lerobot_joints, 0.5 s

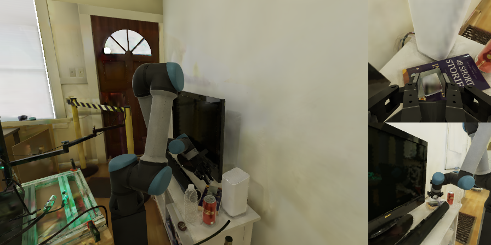R joints -316 -111 -139 -33 48 110, 452 19 104, 34 -60 -72, -87 -49 0, 34. Camera -44 -722 676, 40 88 -25, 91 -42 0
{"j1.pos": -316.3, "j2.pos": -110.7, "j3.pos": -139.2, "j4.pos": -33.4, "j5.pos": 48.2, "j6.pos": 109.6, "grip.pos": 40}

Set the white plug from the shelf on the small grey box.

{"j1.pos": -319.4, "j2.pos": -118.8, "j3.pos": -137.5, "j4.pos": -25.8, "j5.pos": 47.3, "j6.pos": 107.7, "grip.pos": 0}
